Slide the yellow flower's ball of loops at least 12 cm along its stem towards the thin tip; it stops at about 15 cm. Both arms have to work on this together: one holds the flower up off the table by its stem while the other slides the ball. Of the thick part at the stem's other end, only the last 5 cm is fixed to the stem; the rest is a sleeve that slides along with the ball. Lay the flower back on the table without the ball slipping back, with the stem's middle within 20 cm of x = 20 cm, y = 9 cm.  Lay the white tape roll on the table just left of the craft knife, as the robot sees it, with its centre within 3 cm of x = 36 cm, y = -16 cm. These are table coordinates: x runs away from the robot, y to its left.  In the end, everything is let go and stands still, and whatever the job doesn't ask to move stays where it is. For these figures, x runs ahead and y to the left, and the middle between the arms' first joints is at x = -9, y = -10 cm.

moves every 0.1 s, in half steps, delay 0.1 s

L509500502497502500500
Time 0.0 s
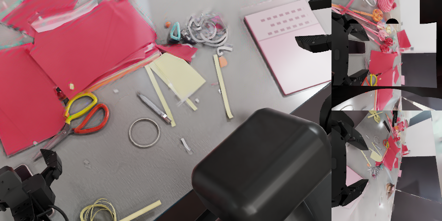C566 R574694393426560531541503591108e629704311 L413727319455558568583500555108e486723222

L515500504496506499500
L539498512490514500492
L558498517484522501492
L580498527488532506484
L552498515489520501487
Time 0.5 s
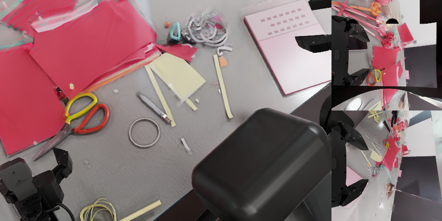C566 R574694393426560531541503591108e629704311 L424728322465564569591505542100e480722221

L523498506488506496492e377454463
L541498509478512496500e335432478
L562492508467522497491e298406492
L594482510460534496491e290390522
L619478507454544497484e285370545
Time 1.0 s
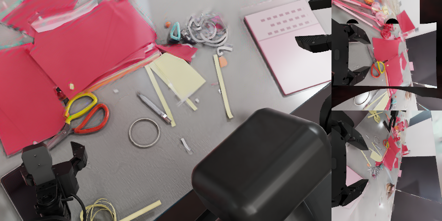C566 R574694393426560531541503591108e629704311 L434731329472569567595507532086e466716220

L634476503447552497488e285348568
L638478496441554497483e298334593
L633486489436554501488e321324616
L622498486434552504483e355326638
L605512488434550507488e396336650
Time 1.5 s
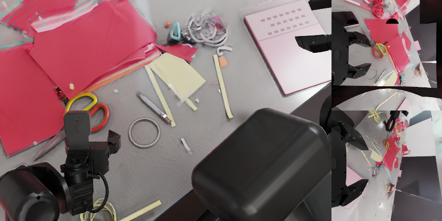C566 R574694393426560531541503591108e629704311 L463728336496583556600506497064e443699235

L591524497441546510484e442360653
L581528513454540510489e488392645
L576534523469534507486
L574540522473532502490
L558536517479524501491e539468581
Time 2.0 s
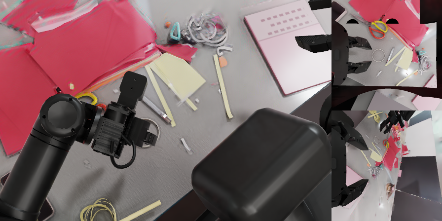C566 R574694393426560531541503591108e629704311 L486735338507597522592502460044e436677264

L537526514486516502495e525468555
L512512507493506502500
L504504501
hold
hold
